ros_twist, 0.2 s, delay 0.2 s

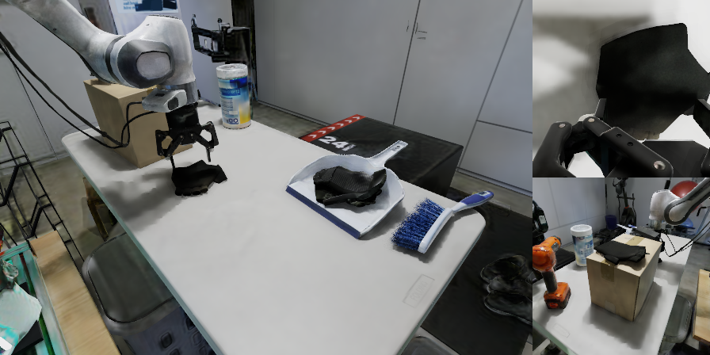R 472 36 51, -1 -2 -100, 92 -39 0, 88. Camera 165 -593 434, 57 62 -54, 73 -69 -3

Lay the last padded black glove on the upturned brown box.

twist: {linear: {x: 0.000, y: 0.000, z: -0.037}, angular: {x: 0.00, y: 0.00, z: 0.00}}
gripper: {position: 0.088}
